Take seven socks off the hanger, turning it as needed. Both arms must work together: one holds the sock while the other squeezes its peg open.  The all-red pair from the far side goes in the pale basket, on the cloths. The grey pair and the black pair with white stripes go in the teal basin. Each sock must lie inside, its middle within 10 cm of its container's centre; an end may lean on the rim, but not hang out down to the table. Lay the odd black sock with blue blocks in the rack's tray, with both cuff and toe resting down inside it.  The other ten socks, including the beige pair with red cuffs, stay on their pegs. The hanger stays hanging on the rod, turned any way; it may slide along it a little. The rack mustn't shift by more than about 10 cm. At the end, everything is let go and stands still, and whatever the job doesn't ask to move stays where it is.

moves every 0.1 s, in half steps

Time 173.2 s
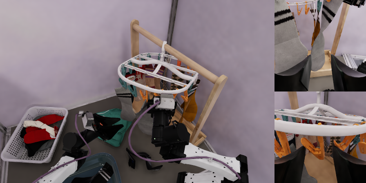C548 R520637366510480597599499490050 L478667354585467542539485409036

L512514498
L510512498
L510510498
L509510499
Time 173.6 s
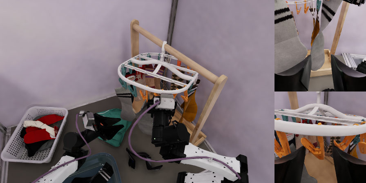C548 R520637366510480597599499490050 L478667354585468541538485409036

L507510499
L504508500
L503504499
hold
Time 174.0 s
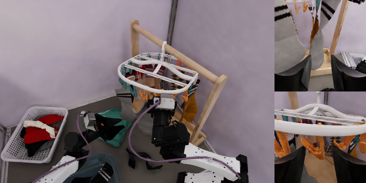C548 R520637366510480597599499490050 L479668354586468541538485409036

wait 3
L524500516
L547500533
L566498545500502500505
L569500553498500499505
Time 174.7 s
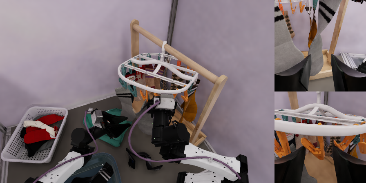C548 R520637366510480597599499490050 L487668357588469537534486407038

L557496550
L550492547498492499500
L546486541498492499500
L545484536498492499500
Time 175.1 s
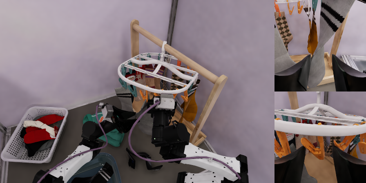C548 R520637366510480597599499490050 L497667363588469536533486407040

L545484536496492498500
L543488537496492498500
R497502477500492500500 L526494531496492498460
R494504452500484500500 L510500522496492498460
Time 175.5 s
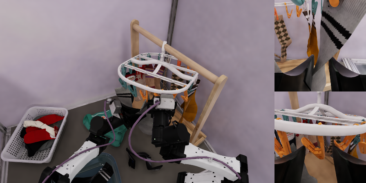C548 R519637365507479598600499492050 L504665366588469536533486407015

R494506432500478500500 L498502516496492498474
R501508425499478502500 L494498515498492499500
R500516448496488500500 L496518520499494497500
R495526470494496500500 L499538528499494497500
